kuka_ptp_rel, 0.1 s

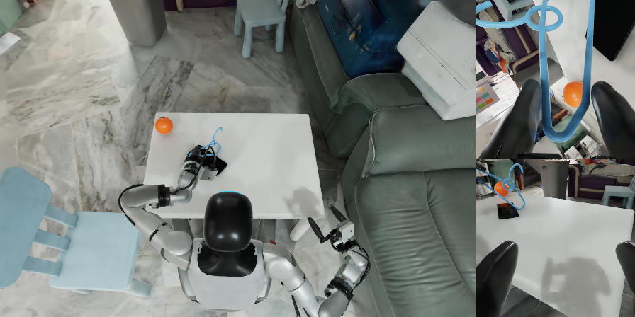R joints 37 -42 -53 -6 62 -1 71, 166 -303 573, 85 53 -3, 53 -85 -1, 78. L joints -94 73 -84 -41 20 66 -43, 361 142 580, 85 1 -52, -48 39 -78, 41. Camera -141 -17 1464, 49 0 -87, 5 -100 2

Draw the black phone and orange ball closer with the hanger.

L: PTP_REL {A1 -0.28, A2 -0.11, A3 0.18, A4 0.39, A5 -0.14, A6 -0.30, A7 -0.23}
L: GRIP(0.0)
